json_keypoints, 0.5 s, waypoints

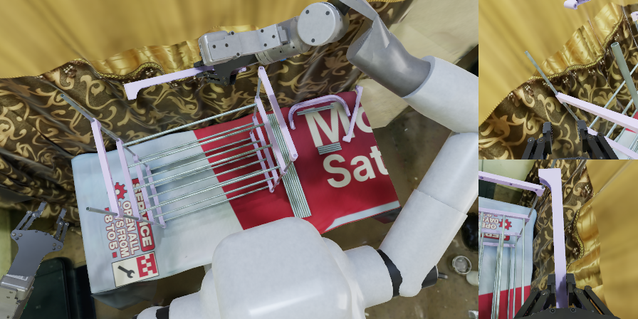R 456 36 649, 24 78 -58, 91 3 41, 12. L 267 383 586, 86 -51 -10, -49 -74 -45, 31. Camera 121 44 1231, 23 -6 -97, -25 -97 0
{"right": {"points": [427.2, -57.3, 719.3, 441.4, 35.3, 642.6, 470.9, 36.1, 655.9]}, "left": {"points": [164.4, 444.1, 599.0, 254.7, 364.7, 575.0, 279.6, 402.2, 597.9]}}

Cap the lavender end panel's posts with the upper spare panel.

{"right": {"points": [397.4, 77.7, 738.2, 424.5, 166.8, 661.8, 438.5, 171.7, 675.2]}, "left": {"points": [225.4, 400.8, 707.2, 305.1, 322.1, 657.2, 333.5, 344.9, 692.0]}}
